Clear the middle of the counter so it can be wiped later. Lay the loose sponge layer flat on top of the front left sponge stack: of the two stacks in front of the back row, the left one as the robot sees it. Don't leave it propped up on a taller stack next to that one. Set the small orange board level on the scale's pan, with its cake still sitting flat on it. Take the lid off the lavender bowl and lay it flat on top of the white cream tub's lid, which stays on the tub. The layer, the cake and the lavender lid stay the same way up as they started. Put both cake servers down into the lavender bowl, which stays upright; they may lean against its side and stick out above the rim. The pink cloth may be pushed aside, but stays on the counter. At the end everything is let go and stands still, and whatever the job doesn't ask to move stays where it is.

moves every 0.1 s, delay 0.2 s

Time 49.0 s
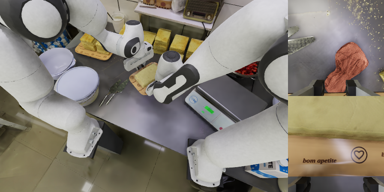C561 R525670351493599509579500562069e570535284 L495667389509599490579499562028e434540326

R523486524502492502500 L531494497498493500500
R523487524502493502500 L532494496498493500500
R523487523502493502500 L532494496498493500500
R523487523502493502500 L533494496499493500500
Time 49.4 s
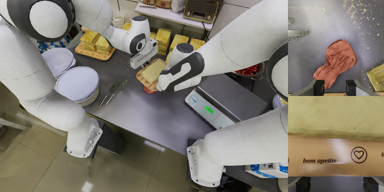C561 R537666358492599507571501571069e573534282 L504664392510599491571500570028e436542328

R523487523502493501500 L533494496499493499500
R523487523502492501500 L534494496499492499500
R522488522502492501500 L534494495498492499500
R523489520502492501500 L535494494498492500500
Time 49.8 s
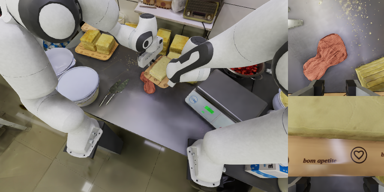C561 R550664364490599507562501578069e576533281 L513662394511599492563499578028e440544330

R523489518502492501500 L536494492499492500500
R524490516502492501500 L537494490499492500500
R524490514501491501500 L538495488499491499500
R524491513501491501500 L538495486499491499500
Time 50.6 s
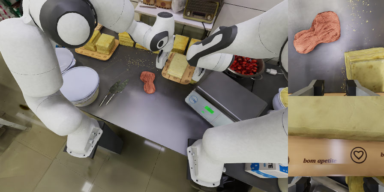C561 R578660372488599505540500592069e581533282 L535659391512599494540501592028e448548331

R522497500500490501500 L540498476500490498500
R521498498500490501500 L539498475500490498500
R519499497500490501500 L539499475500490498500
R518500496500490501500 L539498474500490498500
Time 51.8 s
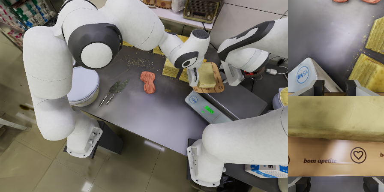C561 R616660365487599501498499600069e589533282 L568661364512599500498501600028e466556324

R514501493499490501500 L539497479501491498500
R514501492498490502500 L540496479501491498500
R513502492498491501500 L539496480500491498500
R513503492498491501500 L539496481501491497500
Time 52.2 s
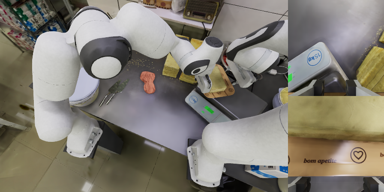C561 R627661362488599500485499599069e591534283 L580662355512599501485501599028e472561320

R512503491498491501500 L539496482501491497500
R513503491498491502500 L539496482501491497500
R512503491498491502500 L539496483501492498500
R512503491498491502500 L539496483501491497500
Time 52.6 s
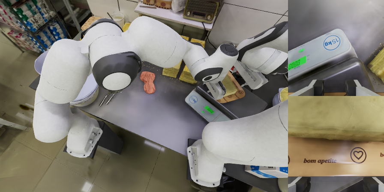C561 R637662359489599498472499596069e593535285 L591663346511599503472501596028e479567316

R509507490498492502500 L536500485501492497500
R505510490497493502500 L532503487502493497500
R500510492498495502500 L525503493501495497500
R496511493498497503500 L520502497501497497500
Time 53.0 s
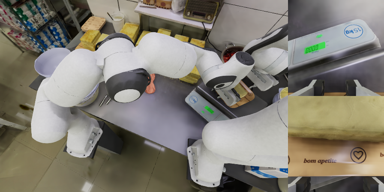C561 R645662357490599497461499592069e595536287 L601664338511599504461500592028e485575312

R493512493498498503500 L516502499501498497500
R492513493498498503500 L515503499501498497500
R492511494498498502500 L514502500501498496500e507512491
R490509494498499502500 L512500502501499496500e505510490
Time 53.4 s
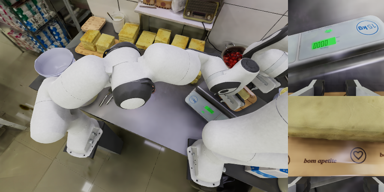C561 R649667355490599495456500590069e597537291 L606669334510599505456500590028e489582310

R489509494498499503500e505501499 L511499502501499496500
R490510494498500503500e505501500 L511501503501500497500
R490507495 L511498504501500497500
R489507496 L510498505501500497500
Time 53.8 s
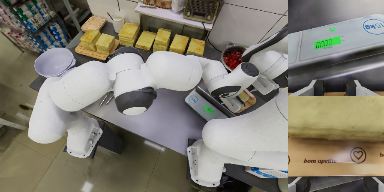C561 R650669354490599495454500589069e598538292 L607672332510599505454500589028e490585307

R487508496 L508501505501500497500
R487507496 L508501505501500496500
R487505496498500502500 L508501505501500496500e503506496
R487503496498500503500 L508501505501500496500e503506496
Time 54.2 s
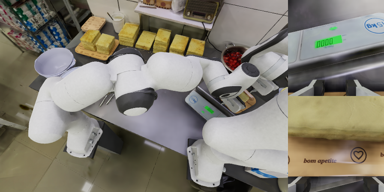C561 R650671354490599495454500589069e599539293 L608672332509599505454500589028e491586307

R487503496498500503500 L508501505501500497500
R487503496498500503500 L508501505501500497500
R487503496498500503500 L508501505501500497500
R487503496498500503500 L508501505501500497500
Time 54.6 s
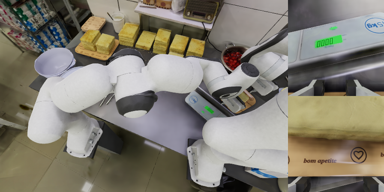C561 R650671354490599495454500589069e599539294 L608672332510599505454500589028e491586305

R487503496498500503500 L508501505501500497500
R494502499498500503500 L501500501501500497500
R501501503498500503500 L493498497501500497500
R503486504 L490481496501501497500
R506470505 L489463496
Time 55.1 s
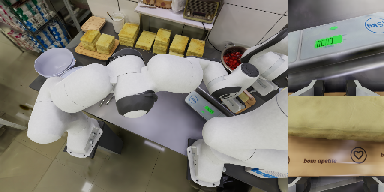C561 R650672354489599494454500589069e599539293 L608672332511599505454500589028e490584305

R506460502 L487462500500504500500
R505461499 L482477502500507500500e485473495
R504465501 L479490503500509499500e485476496
R504465501499500499506 L478493503500510499500
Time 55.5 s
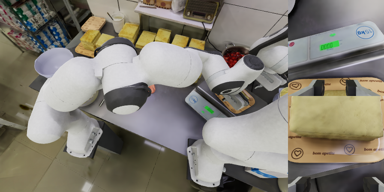C561 R652660356487599494454499589069e597536288 L603659331513599506458500591028e485573304

R504463501499500499506 L476495503500511499500
R504464500499500500505 L476500505499512498500
R504463500 L473502505499514498500
R505463500 L469500506499515498500
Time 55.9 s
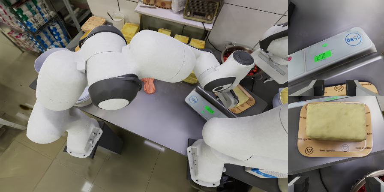C561 R654646357488599494454499589073e595534280 L595657333515599504472500596028e479564304

R503475500 L477499503499510498500
R502491499 L476500504499511498500
R501502499 L473501504500516498500
R501502499 L464501507499518498500
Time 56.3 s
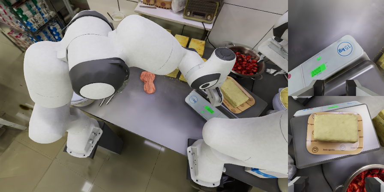C561 R655633357487599494454499589073e593533275 L584657335518598501490501599028e471556306

L462500508499518497500
L466501506499518497500
L466502506499517497500
L465502506499518498500
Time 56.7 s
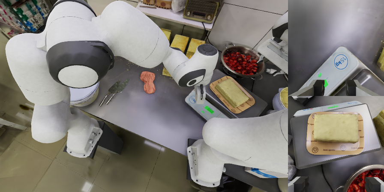C561 R655634357487599494454499589073e593533275 L571657338520598496516501599028e463550309

L465502506499518498500
L466503506498518498500
L466504506498518498500
L466503507498519498500
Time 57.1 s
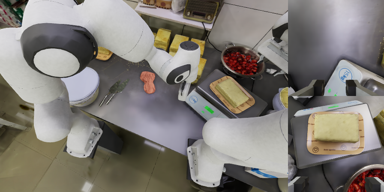C561 R655634357487599494454500589073e593533275 L557658340521597489541501591028e455545312

L465503506498519498500
L465504506497519498500
L466506506497519498500
L467506506497519498500
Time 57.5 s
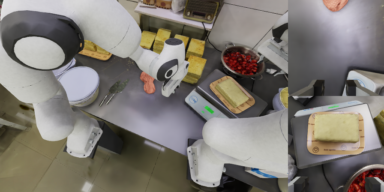C561 R655634357487599493454500589073e593533275 L542660343519596482565502576028e448541313

L467506506497519499500
L466506506497519499500
L467506506497519499500
L466506506497519498500
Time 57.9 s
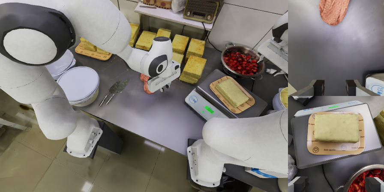C561 R655634357487599493454500589073e593533275 L528663346514595474584503555028e444539314

L466506506497519499500
L466506507498519499500
L466506508498519499500
L466506507498519499500
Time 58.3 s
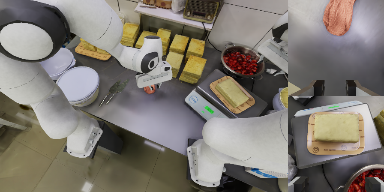C561 R655634357487599493454500589073e593533275 L514666349507594467596503529028e440538314

L465507507497519499500
L467507507497518499500
L467508507498517499500
L467508508498516500496
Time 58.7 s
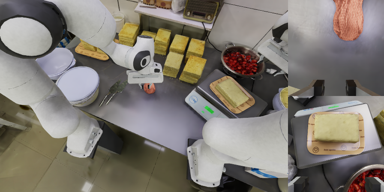C561 R655634357487599493454500589073e593533275 L500670352499593463600502501028e437538316

L466508507498516500500
L466508508498516500500
L466509507498515500500
L467509507498515500500
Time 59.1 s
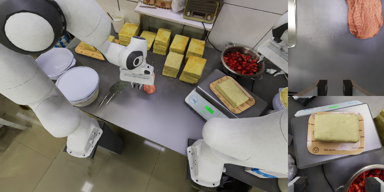C561 R655634357487599493454500589073e593533275 L486673355490592462597501477021e436538317

L467510508498514500500
L467511508498513501500
L467512507499513501500
L482507505500508500500
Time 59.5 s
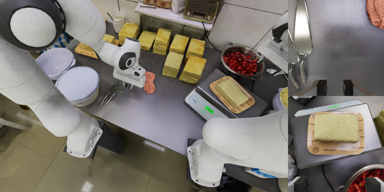C561 R655634357487599493454500589073e593533275 L472677358482591463590501457021e434538319

L484506504499507500500
L483506504499508500500
L478508505499508501500
L487505504500505500500
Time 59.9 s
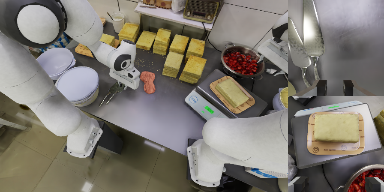C561 R655634357487599493454500589073e593533275 L465680359477591465584500446021e434538321

L492503503499504500500
L492503503499504500500
L489504503499504500500
L491504502500503500500
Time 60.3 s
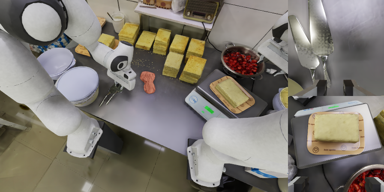C561 R655634357487599493454500589073e593533275 L458682361473590466579500438021e434539322

L493503502500503500500
L493503502499503500500
L493503503499503500500
L493503502
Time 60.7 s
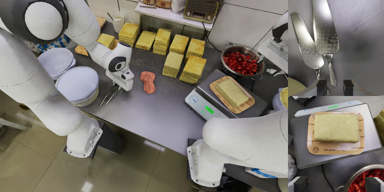C561 R655634357487599493454500589073e593533275 L455683361471590467576500435021e433539323

L496502501
hold
hold
hold
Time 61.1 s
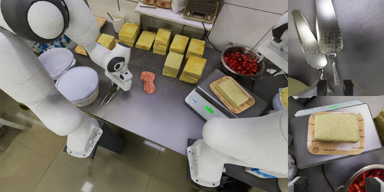C561 R655634357487599493454500589073e593533275 L453684362470590467575500433021e433539324

L497509498
L495518496
L492526493
L492526493
L493522494
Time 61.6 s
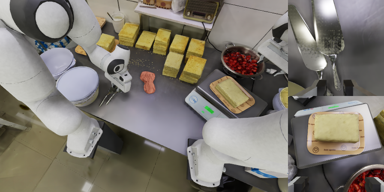C561 R655634357487599493454500589073e593533275 L451689361470590467574500433021e435541327

L493520494
L495515495
L497510497
L499504499500501500491
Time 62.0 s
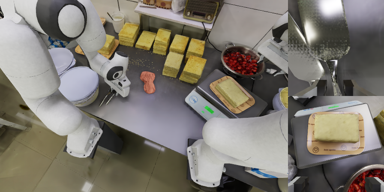C561 R655634357487599493454500589073e593533275 L448698358470590467574500433021e440545333

L500501500500501500491
L500500500500500500494
hold
hold
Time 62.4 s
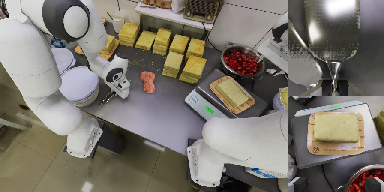C561 R655634357487599493454500589073e593533275 L448699357470590467574500433012e441546334

hold
L500500500500500500488
L500500500500500500488
L500500500500500500488
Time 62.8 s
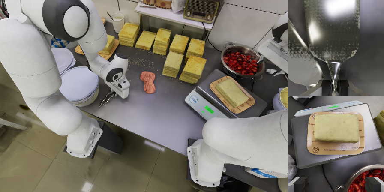C561 R655634357487599493454500589073e593533275 L448699357470590467574500433012e441546334

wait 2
L503493500
L505485500
L508477499
L508474498
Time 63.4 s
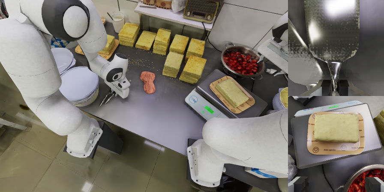C561 R655634357487599493454500589073e593533275 L448698358470590467574500433011e440546333

L505485498
L502495499
L499502499
hold
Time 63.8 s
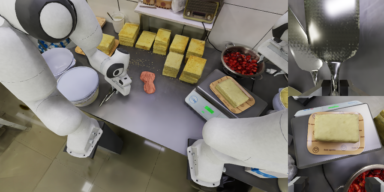C561 R655634357487599493454500589073e593533275 L451690358470590467574500433011e436541327

hold
hold
L504487499
L508474499
L513454498
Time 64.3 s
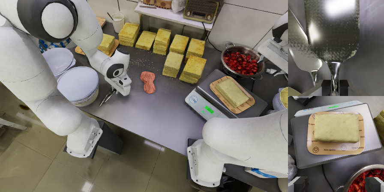C561 R655634357487599493454500589073e593533275 L451691357470590467574500433011e435541326

L515447498
L514444498
L513445499
L499453502499498501490
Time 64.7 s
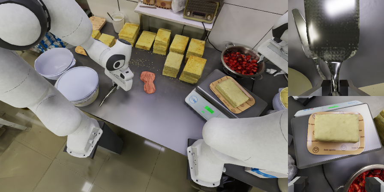C561 R655634357487599493454500589073e593533275 L456673357471590468574500433011e426535313

L485461505499497501490
L471478508499496501490
L467489509499496501490
L467498507499496501490
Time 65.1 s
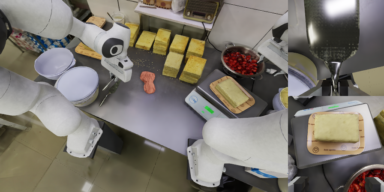C561 R655634357487599493454500589073e593533275 L454655359471589466576500435011e416532302

L467499508499497501490
L466498508499497500490
L466498508499496500490
L466499508499496501490
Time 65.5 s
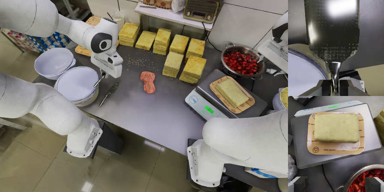C561 R655634357487599493454500589073e593533275 L441653362472589463580500440011e411532299

L467498508499497501490
L467498508499497501490
L466498508499496501490e501500499
L466498508499496501490e502500500
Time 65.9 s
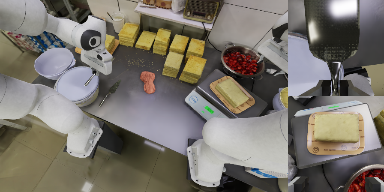C561 R655634357487599493454500589073e593533275 L429653365474588460583500445011e409532298

L467499509499497500490
L467499510499497501490
L467499509498496501490
L466499509498496501490
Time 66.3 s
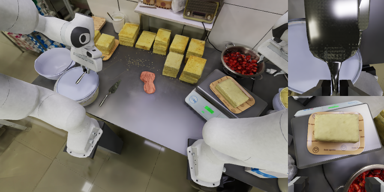C561 R655634357487599493454500589073e593533275 L415652368476588458586499450011e409532298

L467499509499497501490
L466499509499497501490
L467499509499496501490
L466499510498496501490
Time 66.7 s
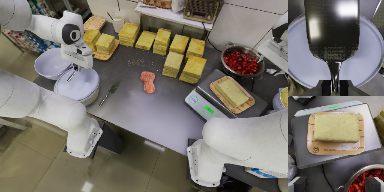C561 R655634357487599493454500589073e593533275 L400652372478587455590500456011e408533302

L467499509498497501490
L467499509498497500490
L467499509499496500490
L466499509499496501490
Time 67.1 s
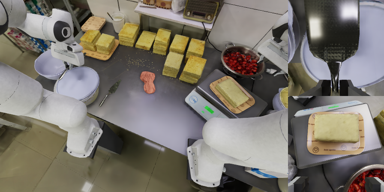C561 R655634357487599493454500589073e593533275 L387652376480586452592499461011e408533307

L467499509499497501490
L467499509498497501490
L466499510499496500490
L467499509498496500490
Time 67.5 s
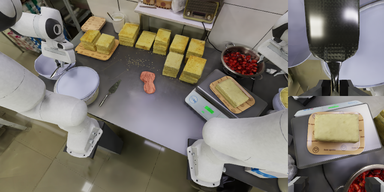C561 R655634357487599493454500589073e593533275 L373651379482585450594500467011e408534313

L467499509499496500490
L468501509497496501490
L468503510496497501490
L469509510492497502490
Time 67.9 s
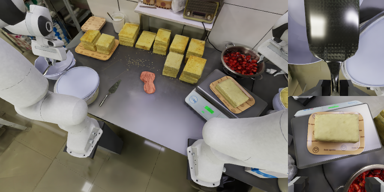C561 R655634357487599493454500589073e593533275 L359651383485584448596500473011e407537322

L471513510490497503490
L475520509485498503490
L478523510483499503490
L484526509483500504490
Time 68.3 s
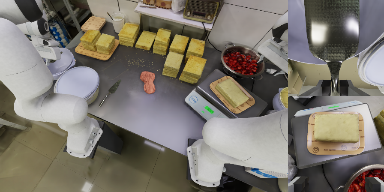C561 R655634357487599493454500589073e593533275 L347655386485577438597501477011e408544337

L488523509486500503490
L493516505490500502490
L495512504492499501490
L498512503494499501490
